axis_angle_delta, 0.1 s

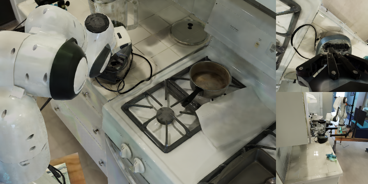R 502 -321 122, 39 -15 -91, 60 79 13, 0. Camera -423 -112 1070, 61 -21 -76, -33 -94 0

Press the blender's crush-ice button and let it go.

position: 0.7 -0.4 -1.5; rotation: 0.73 -0.11 -0.68 0.7
